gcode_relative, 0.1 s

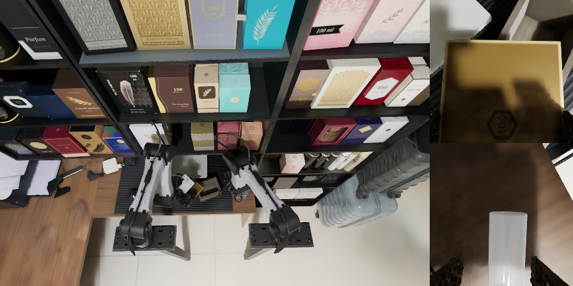R 301 -149 22, 30 -17 -94, -51 -86 0, 53. L 265 129 123, 39 -40 -83, -70 -71 2, 88. Camera -111 -24 1339, 47 1 -88, -2 -100 -2

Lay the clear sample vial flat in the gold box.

T1 G91 G1 X0.0 Y0.0 Z0.0 A0.0 B0.0 C0.0 S52.0
T2 G91 G1 X0.5 Y8.0 Z-5.2 A0.0 B0.0 C2.8 S84.4
